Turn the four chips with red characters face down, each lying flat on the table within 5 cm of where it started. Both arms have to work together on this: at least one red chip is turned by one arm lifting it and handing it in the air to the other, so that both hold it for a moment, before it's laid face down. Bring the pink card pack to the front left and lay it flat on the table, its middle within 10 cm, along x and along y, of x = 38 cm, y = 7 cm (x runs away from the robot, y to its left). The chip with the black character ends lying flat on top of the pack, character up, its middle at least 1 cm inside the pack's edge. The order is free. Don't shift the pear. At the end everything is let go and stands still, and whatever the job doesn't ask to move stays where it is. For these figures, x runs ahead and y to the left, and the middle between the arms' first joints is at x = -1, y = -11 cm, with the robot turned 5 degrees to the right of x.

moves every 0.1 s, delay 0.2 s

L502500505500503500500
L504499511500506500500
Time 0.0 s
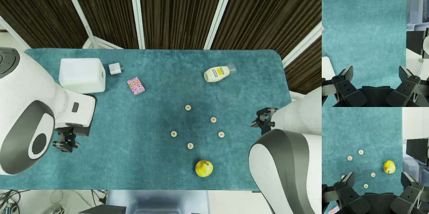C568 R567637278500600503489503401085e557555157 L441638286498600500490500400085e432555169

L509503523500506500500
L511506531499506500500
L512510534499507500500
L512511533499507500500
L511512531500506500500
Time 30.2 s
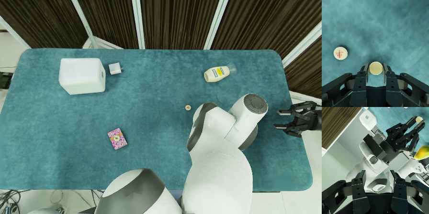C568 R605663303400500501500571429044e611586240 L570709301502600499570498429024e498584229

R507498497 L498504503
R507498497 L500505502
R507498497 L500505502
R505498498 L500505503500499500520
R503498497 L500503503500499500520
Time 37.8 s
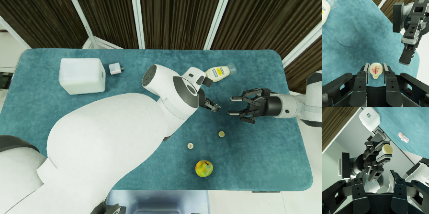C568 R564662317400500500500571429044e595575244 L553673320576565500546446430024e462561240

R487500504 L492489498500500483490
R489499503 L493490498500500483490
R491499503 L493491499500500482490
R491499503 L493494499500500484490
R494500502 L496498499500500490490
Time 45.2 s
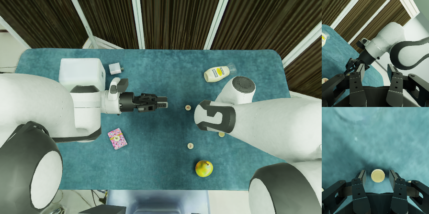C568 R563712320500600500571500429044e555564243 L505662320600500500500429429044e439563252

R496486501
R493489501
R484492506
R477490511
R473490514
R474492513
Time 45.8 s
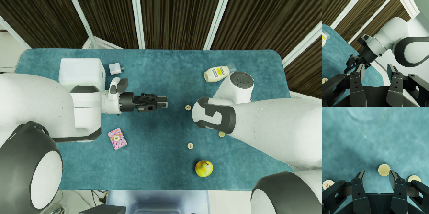C568 R558706322500600500571500429044e554562241 L505662320600500500500429429044e439563252

R478497512
R480499511
R482500510
R484499508
R486500507
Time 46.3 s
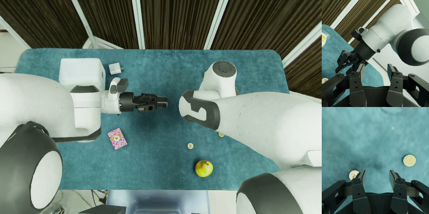C568 R545704329500600500571500429044e550564242 L505662320600500500500429429044e439563252

R488500506
R489501506
R490501506
R495501503
R496501502
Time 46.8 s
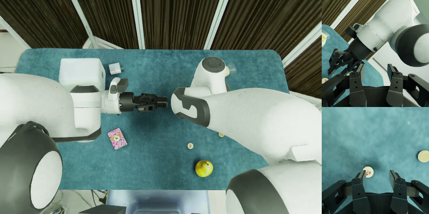C568 R538704333500600500571500429044e548566244 L505662320600500500500429429044e439563252

R496501502
R495500502
R495501502
R496501502
R495503503
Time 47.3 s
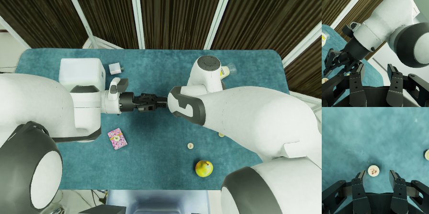C568 R535704334500600500571500429044e547567245 L505662320600500500500429429044e439563252

R494504502
R497502501
hold
hold
hold
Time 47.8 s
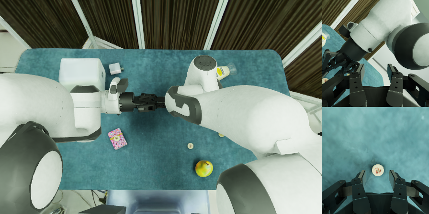C568 R533706335500600500571500429044e546568247 L505662320600500500500429429044e439563252

hold
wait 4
R500505500
R500510500
R499512500
R499511501
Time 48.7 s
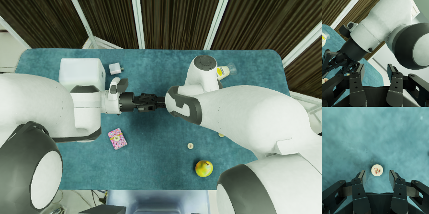C568 R534706335500600499571499429044e546568247 L505662320600500500500429429044e439563252

R498508502
R499507502
R499506502500500500460
R499504501500500501460
R499501502501500501460
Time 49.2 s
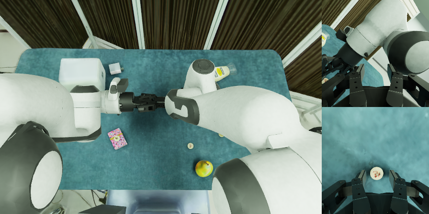C568 R534711335501600499571499429040e545570249 L505662320600500500500429429044e439563252

R499501501501500501470
R499500500500500500476
R499497500500500500476
R498492500500500508476
R499487500500500515490
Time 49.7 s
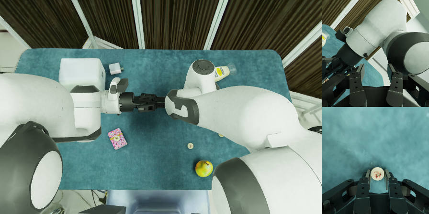C568 R533711335500600500571499429024e547570248 L505662320600500500500429429044e439563252

R502477499500500519490
R501470498500500519490
R494466496500500519490
R496467495500500519490
R501469494500500518490 L502500500
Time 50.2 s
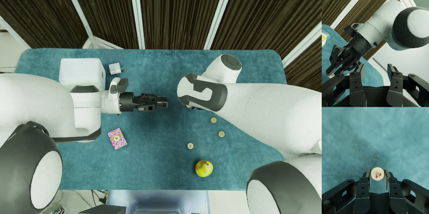C568 R533700335474597500568518429024e556565245 L505662320600500500500429429044e439563252

R500468493501500518490 L505500500
R499469491501500518490 L511500501
R499470490501500518490 L515501502
R501474491500500518490 L519501502
R502476492500500518490 L520501502
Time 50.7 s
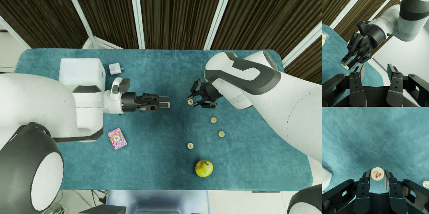C568 R533682330442581500557541429024e565559236 L509662320600500500500429429044e440563252

R501480492501500518490 L520501502
R500482493501500518490 L519501503
R500485493501500518490 L517502503
R501487494501500518490 L515502502
R501489496501500518490 L513502501
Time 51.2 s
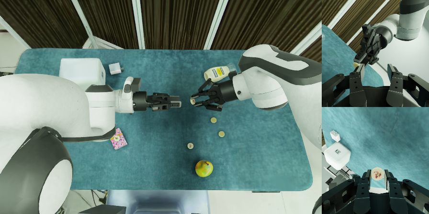C568 R533671325418558500541557429024e571559234 L519661320600500500500429429044e443563252

R501489496500500518490 L512501501
R501490497500500518490 L510501502
R501493498501501516490 L509501502
R502496500501501510490 L506501501
R500496499500500511490 L505501500
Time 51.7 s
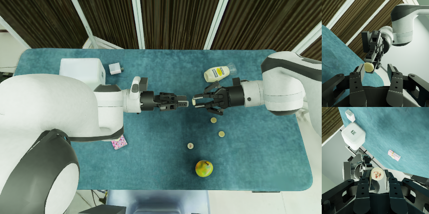C568 R534666322405532500522567429024e577562237 L524661321600500500500429429044e445564252

R499492499500500515490 L506502500
R502494498501501519490 L508502501
R505496498501501518490 L509501501
R501496500500500510490 L505501501
R499499503
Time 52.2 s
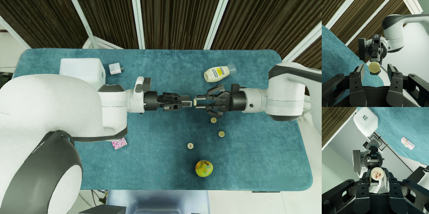C568 R534663320400502500501570429024e584569243 L528662321600500500500429429044e446564253

R498498503
hold
hold
hold
hold
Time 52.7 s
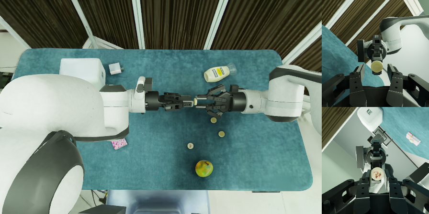C568 R534662320400500500500570429024e586571244 L528662321600500500501429429044e447564253

hold
L503500499
L506500498
L506501499
L505501499
L504501500
L505500500
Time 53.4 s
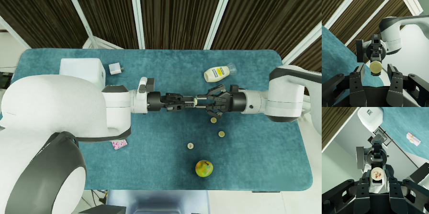C568 R534662321400500500500570429024e586571244 L530662320600500500500429429044e447564253

L506501500
L503501500500500500460
L501501500500500500460
L500500501500500500460
L500499501500500500468
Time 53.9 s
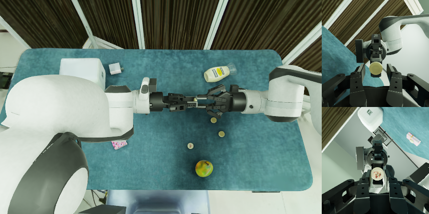C568 R534662321400500500500570429024e586571244 L532662320600500500500429429037e448565253

L500500500500500500476
L500500500500500500476
L500500500500500500476
hold
R500501499500500500521
R500501499500500500521
